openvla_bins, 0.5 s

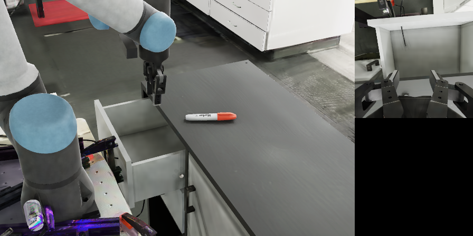R -61 -62 1147, -3 84 55, -31 -53 79, 49. Camera 1023, 0 -83 -56

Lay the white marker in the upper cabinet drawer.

194 141 136 127 155 151 148
